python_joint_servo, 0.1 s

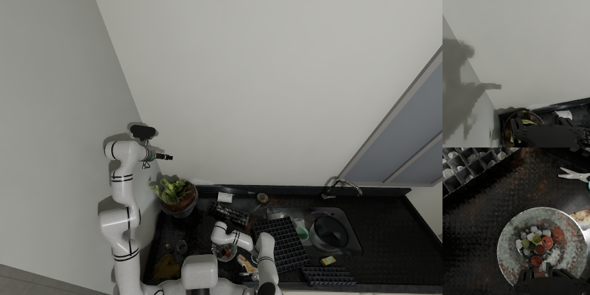R joints 56 113 -125 -87 -131 -100 304, 259 -52 55, 0 0 -100, -77 -63 0, 28. L joints -125 -57 86 1 143 99 -170, 523 225 592, 61 -7 -79, -16 -99 -3, 62. Camera -53 -57 1255, 70 1 -72, 2 -100 1
right.servo_j([0.983, 1.970, -2.181, -1.523, -2.282, -1.739, 5.308])
right.gripper.move(0.028)
left.servo_j([-2.187, -0.995, 1.507, 0.011, 2.501, 1.733, -2.965])
left.gripper.move(0.062)

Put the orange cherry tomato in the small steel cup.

right.servo_j([0.972, 1.965, -2.219, -1.497, -2.276, -1.691, 5.306])
